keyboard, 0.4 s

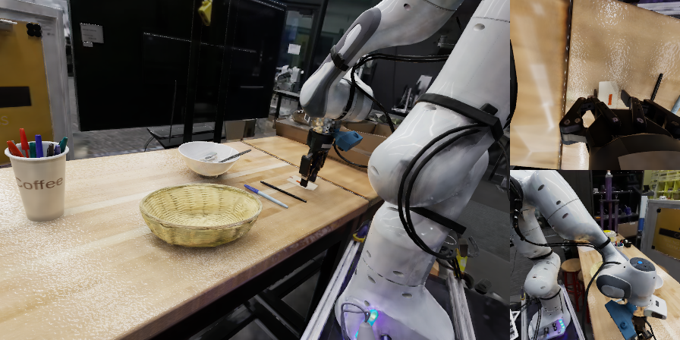R 221 335 819, -3 100 3, -57 0 -82, 60. Camera 350, 6 37 93, 99 -16 0

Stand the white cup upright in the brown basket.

> a6 r38 s2 k2 e2 l1
